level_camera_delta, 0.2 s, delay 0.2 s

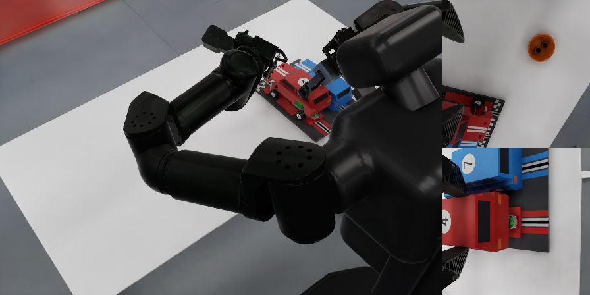R 238 1070 1053, -26 91 32, -78 0 -62, 64. L 59 987 984, -3 90 44, 52 -36 77, 84. Camera 1170, -1 78 62, 100 1 0

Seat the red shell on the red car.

R501524498500500500488 L500500500500500500501
